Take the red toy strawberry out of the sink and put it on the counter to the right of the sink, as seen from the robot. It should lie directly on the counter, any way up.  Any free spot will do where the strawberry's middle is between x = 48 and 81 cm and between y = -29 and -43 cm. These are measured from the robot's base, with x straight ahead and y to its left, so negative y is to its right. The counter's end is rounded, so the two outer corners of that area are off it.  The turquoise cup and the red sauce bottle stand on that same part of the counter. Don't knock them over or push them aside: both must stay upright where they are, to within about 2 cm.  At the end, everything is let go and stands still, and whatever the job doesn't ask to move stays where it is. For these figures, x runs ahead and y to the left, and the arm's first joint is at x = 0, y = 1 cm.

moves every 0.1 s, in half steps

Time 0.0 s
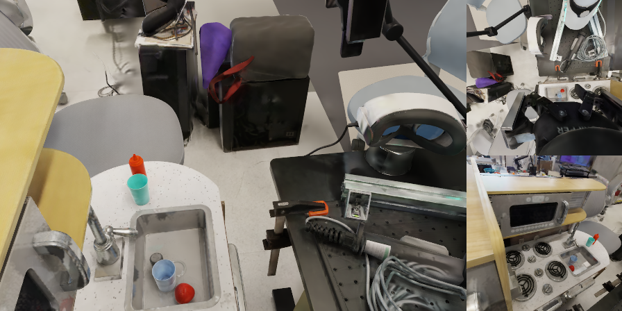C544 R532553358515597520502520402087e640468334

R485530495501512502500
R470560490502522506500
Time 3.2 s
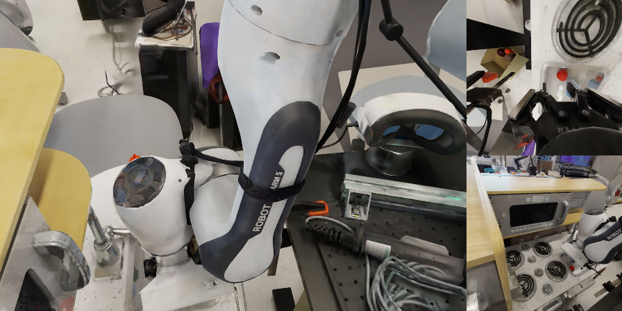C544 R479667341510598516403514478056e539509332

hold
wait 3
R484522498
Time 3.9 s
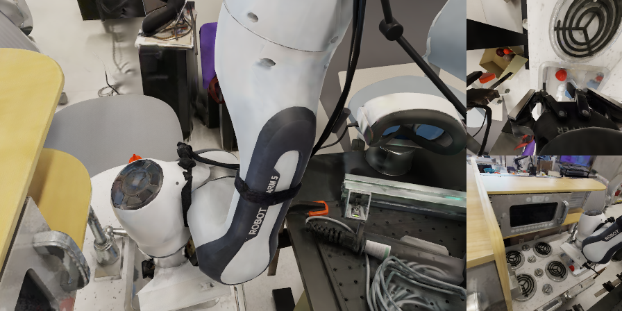C544 R478670341510598516403513478056e538512332

R467578498
R476574499
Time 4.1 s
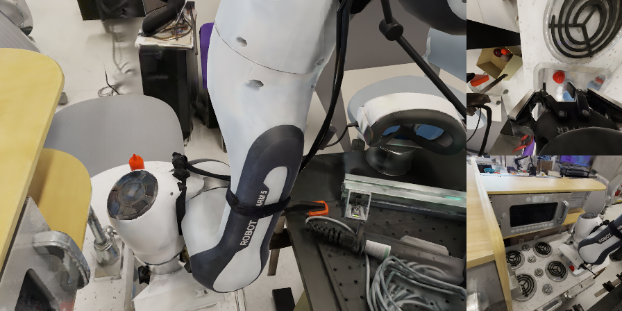C544 R476675341510598516403513478056e536517332

R482566498
R485552499
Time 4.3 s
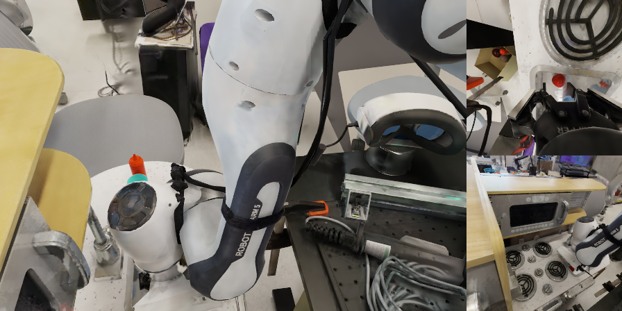C544 R475679341511598516403514478056e534521332

R487540499
R489532500
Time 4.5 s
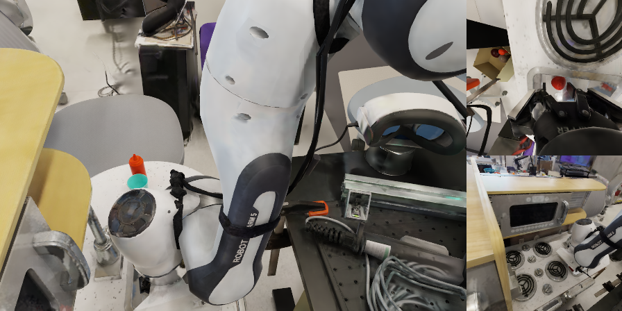C544 R475683341511598516403514478056e533524332

R489526500
R492524501
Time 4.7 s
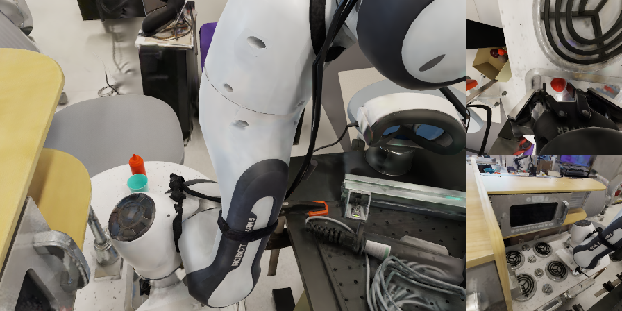C544 R475685341511598516403514478056e533526332

R492522501
R492518501
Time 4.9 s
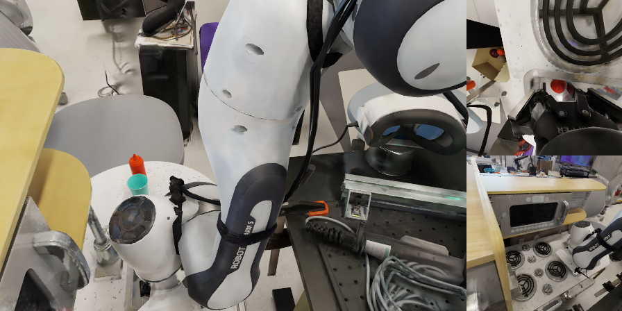C544 R474686341511598516403515479056e533528332

R492516501
R492514501
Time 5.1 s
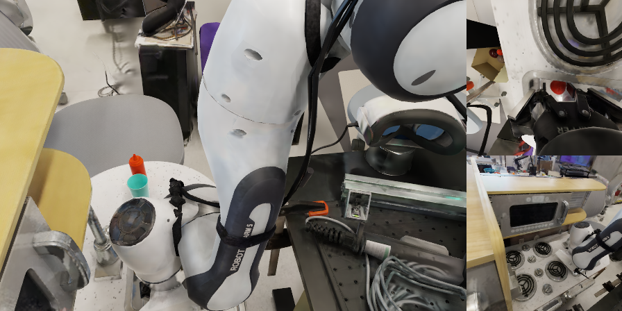C544 R474687341511598516403515479056e532529332

R494510502
R494506502
